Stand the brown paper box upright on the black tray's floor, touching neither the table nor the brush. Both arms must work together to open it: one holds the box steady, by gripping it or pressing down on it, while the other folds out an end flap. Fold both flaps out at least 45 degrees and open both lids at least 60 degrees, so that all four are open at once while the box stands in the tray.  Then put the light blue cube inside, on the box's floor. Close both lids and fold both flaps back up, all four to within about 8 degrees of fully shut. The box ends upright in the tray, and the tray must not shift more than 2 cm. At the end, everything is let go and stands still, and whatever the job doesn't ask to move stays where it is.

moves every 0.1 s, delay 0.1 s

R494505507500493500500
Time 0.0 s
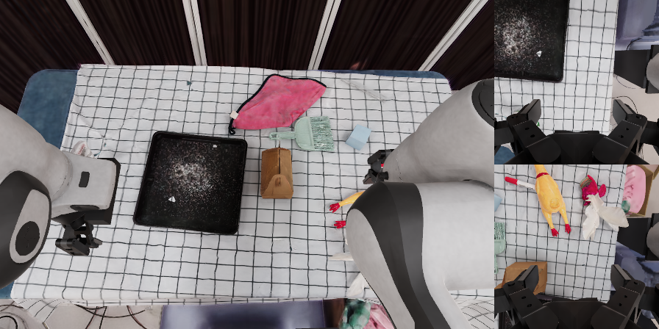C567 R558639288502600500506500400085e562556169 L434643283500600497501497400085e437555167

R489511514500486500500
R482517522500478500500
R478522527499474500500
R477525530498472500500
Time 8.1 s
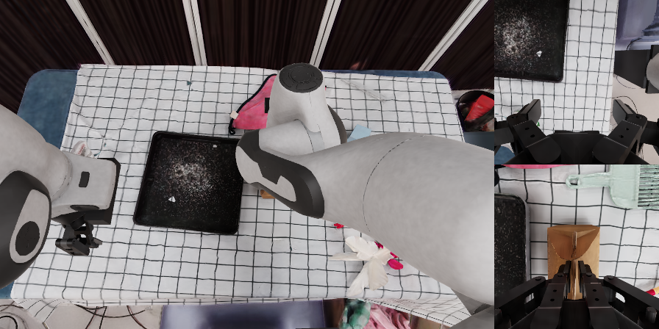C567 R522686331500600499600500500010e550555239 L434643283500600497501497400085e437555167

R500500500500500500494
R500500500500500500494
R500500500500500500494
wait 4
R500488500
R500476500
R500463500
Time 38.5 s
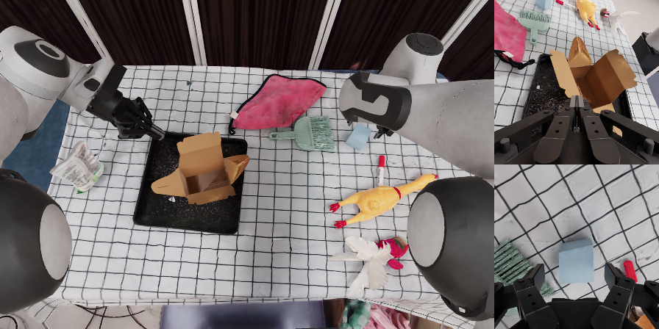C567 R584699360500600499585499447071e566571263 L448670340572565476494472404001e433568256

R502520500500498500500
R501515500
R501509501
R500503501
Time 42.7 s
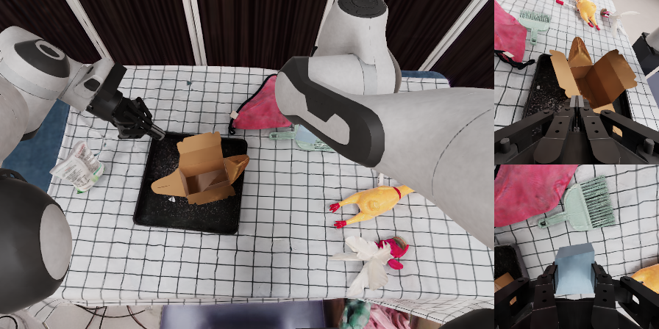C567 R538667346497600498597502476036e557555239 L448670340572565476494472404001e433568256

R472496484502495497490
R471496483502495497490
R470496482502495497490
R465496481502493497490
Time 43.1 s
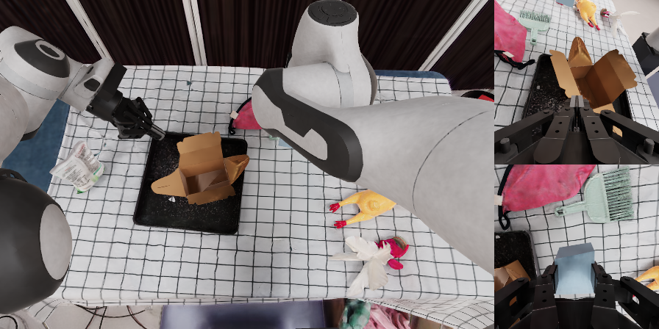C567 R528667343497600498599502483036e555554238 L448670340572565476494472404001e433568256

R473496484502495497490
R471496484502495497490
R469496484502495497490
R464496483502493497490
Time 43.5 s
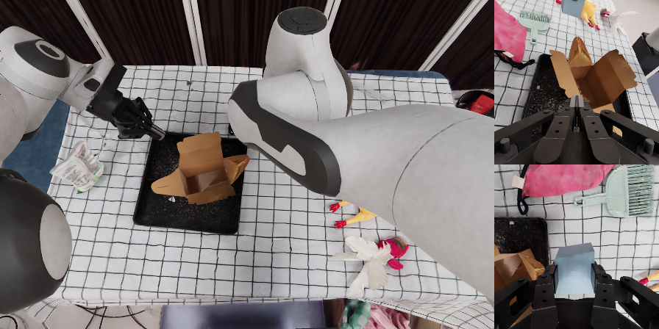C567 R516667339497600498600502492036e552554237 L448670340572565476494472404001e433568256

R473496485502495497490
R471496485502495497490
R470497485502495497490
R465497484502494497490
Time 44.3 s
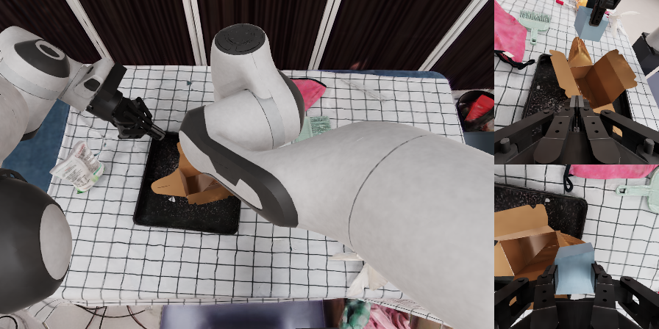C567 R496666330498600498600502508036e549554235 L448670340572565476494472404001e433568256

R470498493502495497490
R471499494502496498490
R474500496501497498490
R475501497501497498490
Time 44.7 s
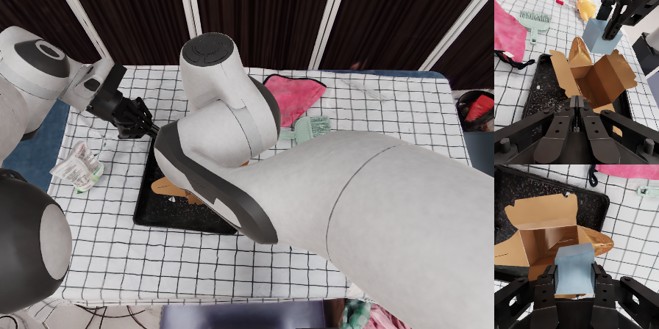C567 R485666326498600498599502516036e546554235 L448670340572565476494472404001e433568256

R476501498501497497490
R479501498501498497490
R486501500501499497490
R489501500501500497490
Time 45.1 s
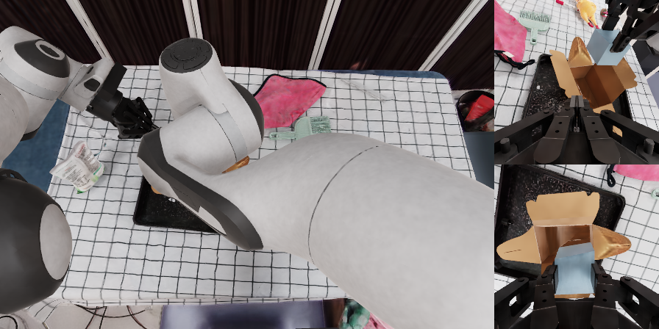C567 R479666324498600499598502521036e545555236 L448670340572565476494472404001e433568256

R492500501501500497490
R491500501501500497490
R490500500501500497490
R490500500501500497490
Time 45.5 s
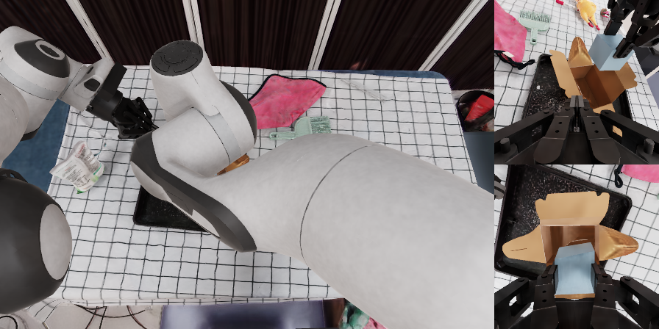C567 R475666323498600499597502524036e544555236 L448670340572565476494472404001e433568256

R491500500501500497490
R494500501501501497490
R497500502501502497490
R499500502500502497490
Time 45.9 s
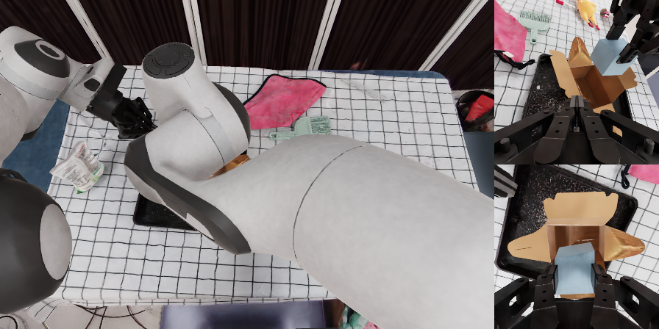C567 R473666322498600499597502526036e543555237 L448670340572565476494472404001e433568256

R499499502500502497490
R500499502500502497490
R500499502500502497490
R500499502500502497490
R500500501
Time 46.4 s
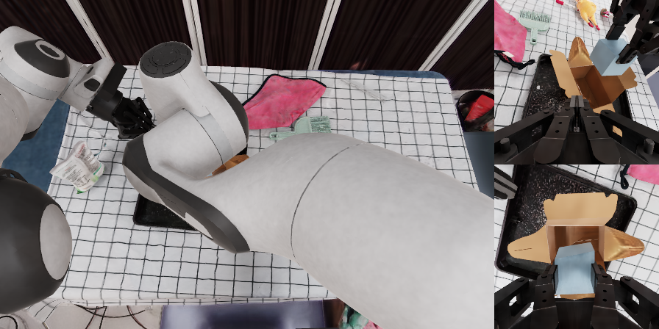C567 R473666322499600499597501525036e543556237 L448670340572565476494472404001e433568256

hold
hold
hold
hold
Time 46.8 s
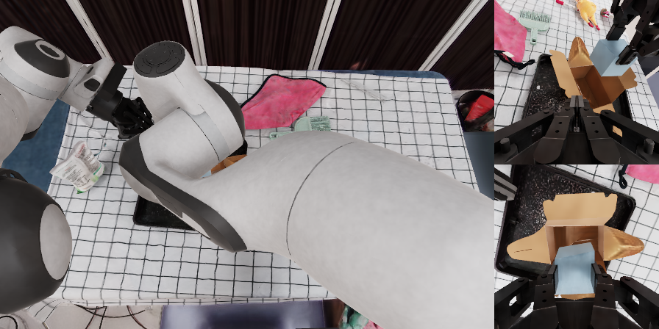C567 R472666323501600499597500524036e542556238 L448670340572565476494472404001e433568256

hold
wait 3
R500509500501499500490
R500519500501498500490
R500533501
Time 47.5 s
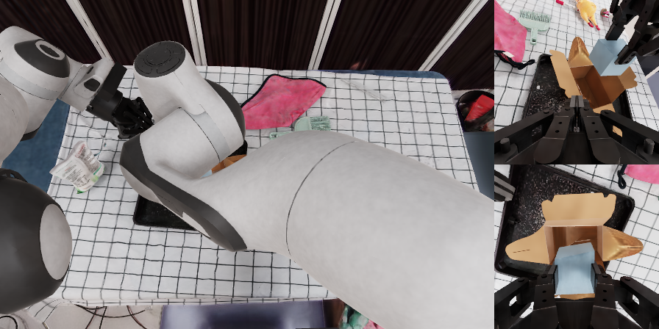C567 R473667323501600499597499524036e542556238 L448670340572565476494472404001e433568256

R500545501501497501490
R500544501501497502490
R500547501
R500547501
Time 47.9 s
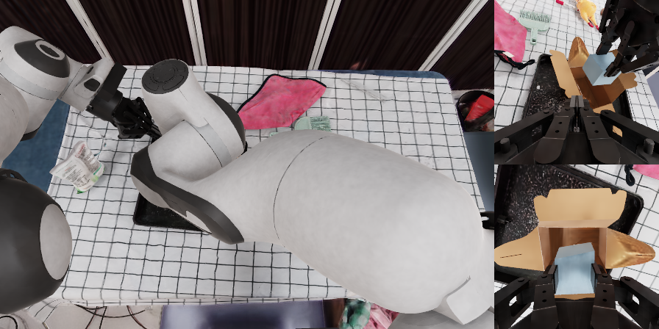C567 R473676323502600499597498526036e541559242 L448670340572565476494472404001e433568256

R499541501
R499540500
R498540500
R498535500
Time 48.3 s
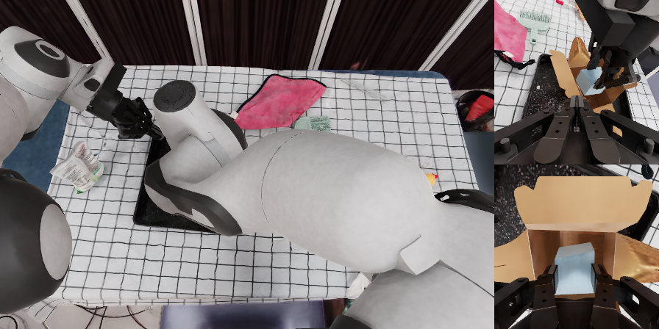C567 R473690323502600498596499528036e538563248 L448670340572565476494472404001e433568256

R499531500
R499526501
R499522501
R499515501
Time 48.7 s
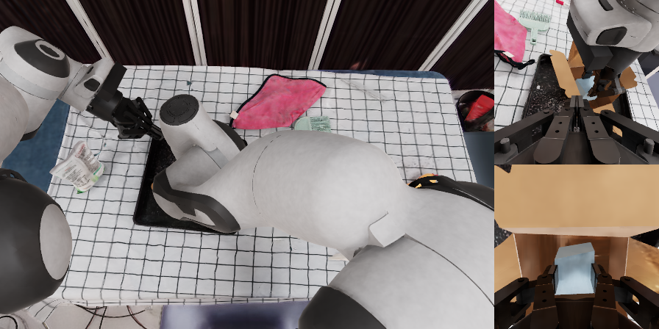C567 R473698323502600498596499528036e536566252 L448670340572565476494472404001e433568256

R498508501
R498503501501501501524
R498501501501501501524
R498501501501501501524
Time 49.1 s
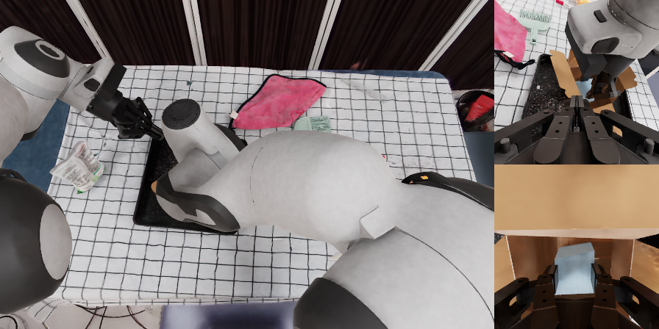C567 R473702323502600498596499528039e535568254 L448670340572565476494472404001e433568256

R498501502501501501517
R498501502501501501508
R499501502
hold
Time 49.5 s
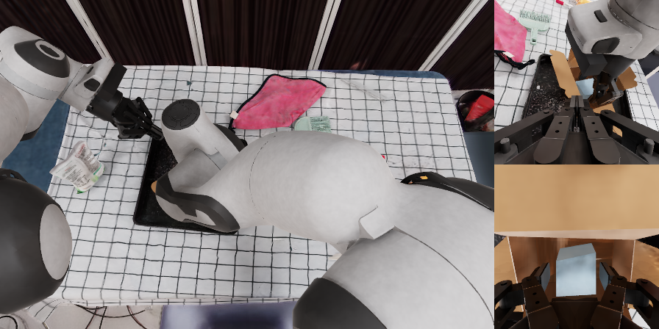C567 R473702323501600499596499527060e535568254 L448670340572565476494472404001e433568256

hold
hold
hold
hold
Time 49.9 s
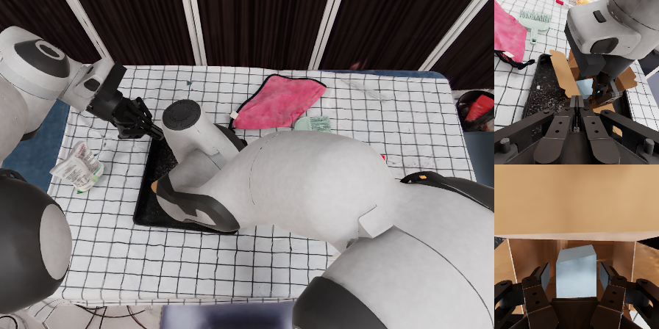C567 R473702323501600499596499527060e535568254 L448670340572565476494472404001e433568256

hold
R501488499
R501477499
R502462499500500500460
R504450497500500500460
R505449494499500500460
R506448491498500500462
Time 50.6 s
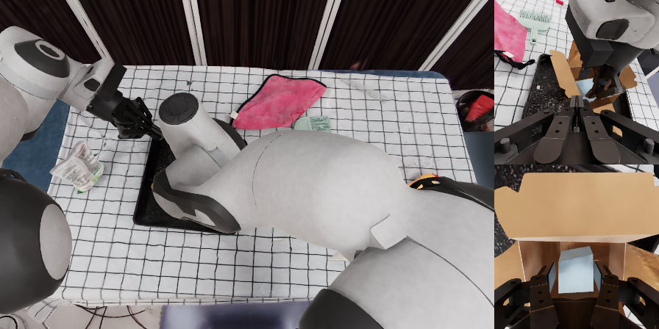C567 R472697325501600501596499527047e536566252 L448670340572565476494472404001e433568256

R508449489497499500472
R512452484497499500482
R514455480497498501491
R518462472497498501500
